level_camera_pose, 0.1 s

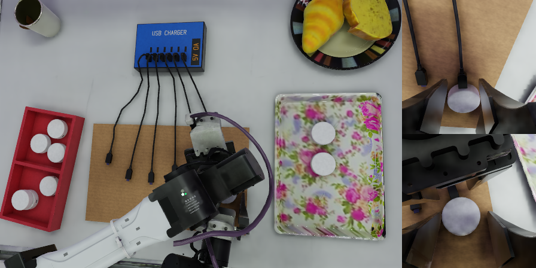R -73 681 -59, 14 32 94, 99 -2 -14, 65. L -83 674 -14, -1 94 34, 98 -6 19, 42. Camera 705, -19 98 11, 98 19 0
R482670235514532594599498486065 L479668246499594534598494519042

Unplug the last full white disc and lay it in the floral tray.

R481670236515532594599498485065 L479670247499594533598494520043
